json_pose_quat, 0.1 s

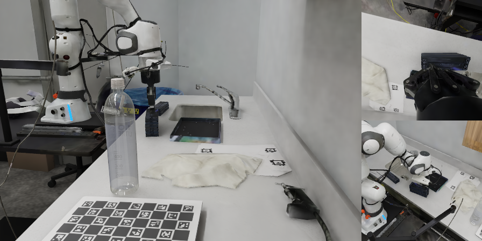R 399 -149 100, 1 0 -100, -18 98 0, 5. Camera 635 -1264 387, -10 95 -28, 99 11 -1
{"arm": {"position": [0.399, -0.149, 0.100], "rotation": [0.002, -0.092, 0.996, -0.001], "gripper": 0.005}}

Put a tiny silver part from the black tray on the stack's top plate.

{"arm": {"position": [0.399, -0.149, 0.095], "rotation": [-0.001, -0.093, 0.996, -0.002], "gripper": 0.000}}
